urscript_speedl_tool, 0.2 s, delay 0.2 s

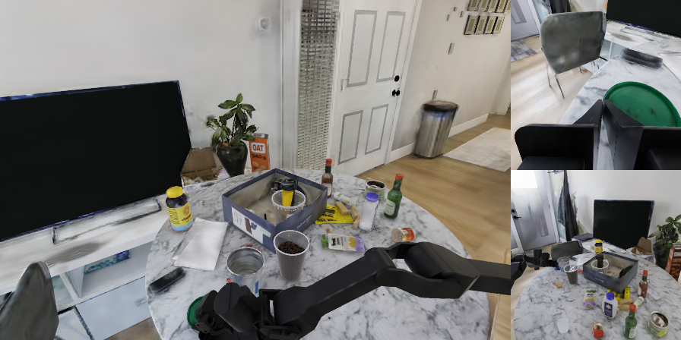R -157 558 346, -82 48 31, 34 -3 94, 1. Camera 604, -2 44 90, 100 5 0

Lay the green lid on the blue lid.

speedl(in_tool([-0.018, 0.010, 0.014, 0.00, 0.00, 0.00]), a=5)
rq_move(255)
